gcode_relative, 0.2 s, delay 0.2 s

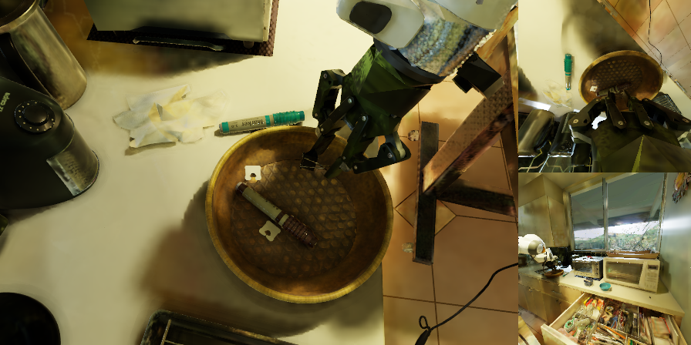R 559 529 106, 29 27 -92, -68 74 1, 32. Camera 592 775 516, 10 -45 -89, -97 -24 2

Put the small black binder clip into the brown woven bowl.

G91 G1 X1.0 Y4.5 Z-3.0 A0.1 B0.0 C0.6 S0.0
